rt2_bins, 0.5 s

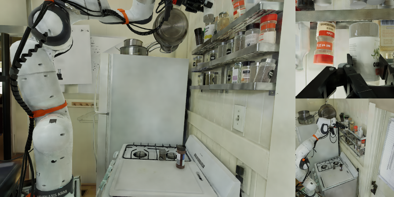R 588 -95 839, 83 -42 -36, 45 89 1, 38. Camera 76 -599 473, 43 90 -8, 90 -43 5

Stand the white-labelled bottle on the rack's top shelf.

0 128 128 128 128 128 128 143
